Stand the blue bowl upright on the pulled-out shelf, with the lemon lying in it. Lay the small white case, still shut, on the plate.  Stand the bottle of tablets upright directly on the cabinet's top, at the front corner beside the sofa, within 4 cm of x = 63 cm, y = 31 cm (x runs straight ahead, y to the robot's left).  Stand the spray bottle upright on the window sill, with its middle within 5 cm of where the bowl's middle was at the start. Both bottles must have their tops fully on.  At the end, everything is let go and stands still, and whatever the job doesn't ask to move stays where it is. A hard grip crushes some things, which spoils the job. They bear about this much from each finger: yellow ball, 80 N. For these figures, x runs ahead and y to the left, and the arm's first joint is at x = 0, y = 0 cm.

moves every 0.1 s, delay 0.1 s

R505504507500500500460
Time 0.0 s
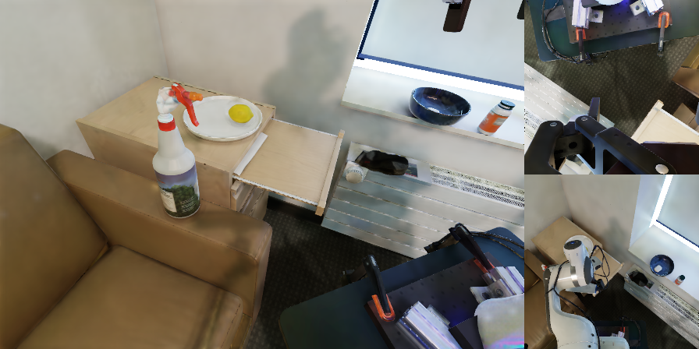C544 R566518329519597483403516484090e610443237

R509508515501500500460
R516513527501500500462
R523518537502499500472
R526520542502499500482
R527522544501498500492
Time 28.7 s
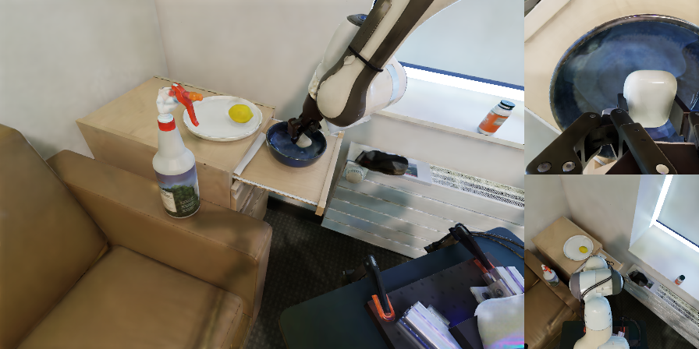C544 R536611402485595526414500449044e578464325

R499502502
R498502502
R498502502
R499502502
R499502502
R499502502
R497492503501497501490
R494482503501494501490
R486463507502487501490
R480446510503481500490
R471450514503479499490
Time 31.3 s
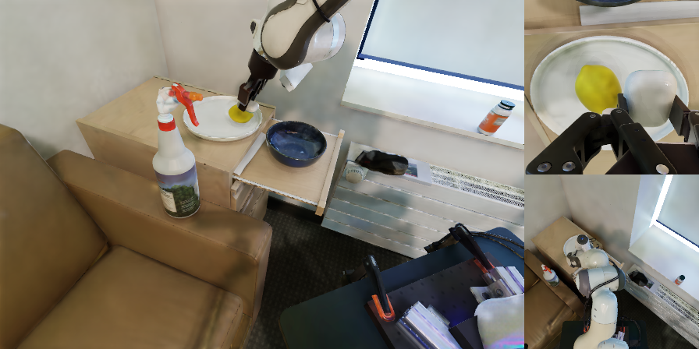C544 R493594416469593519455503411044e580473333

R454507518502486500490
R452507519502485500490
R447507520502484500490
R454506518502487500490
R454514518503486500490
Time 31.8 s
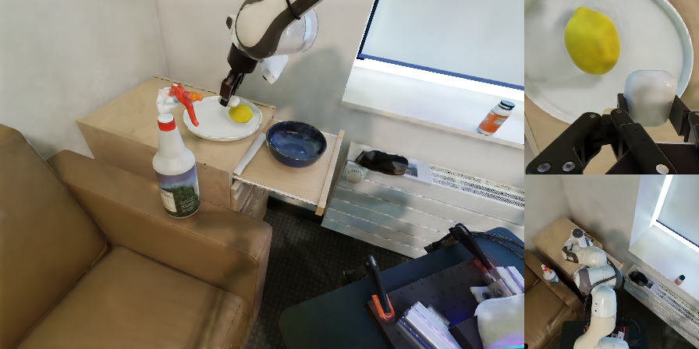C544 R478594422466593515469504405044e575483337

R453521518503485500490
R451525518503484500490
R459535515502488501490
R469540512502492501490
R479541509502495501490
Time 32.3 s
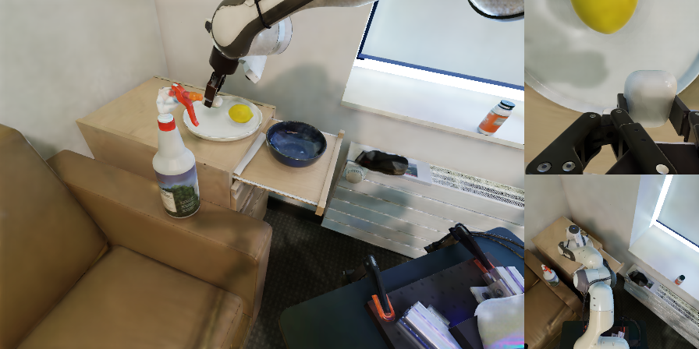C544 R466599426465593512483506402044e568498340

R484537506502496500490
R487529505502497500490
R487518504502497500490
R488514502502497500490
R489511501502497499490
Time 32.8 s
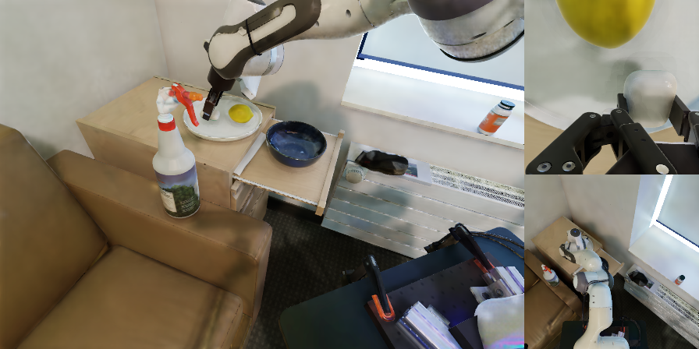C544 R464611428464593511484505401044e564510341

R490512500502497499490
R490512499502496499490
R491513499502496499490
R491514498502496499490
R491512498502497499490
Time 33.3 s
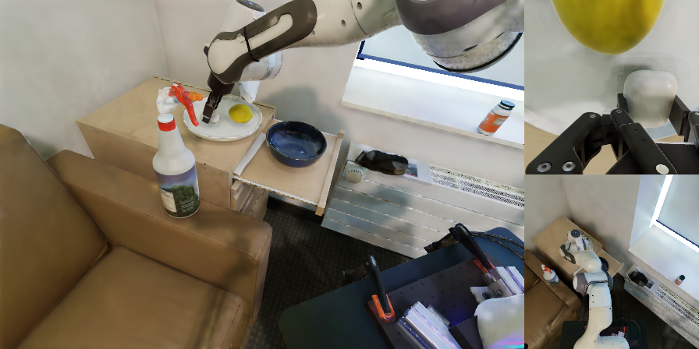C544 R463614428463592511484505401044e563514340

R491509498502497499490
R491506498502497499490
R491504498503497499490
R491503498503497499490
R491503498503496499490
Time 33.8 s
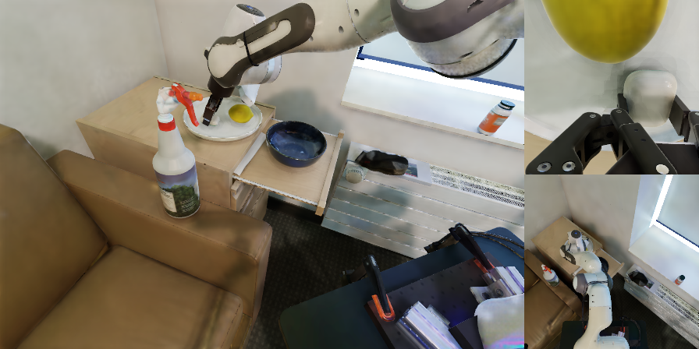C544 R463616428463592511484505401044e563516340

R492502498502497499490
R494502499
R498502501
hold
R502501501
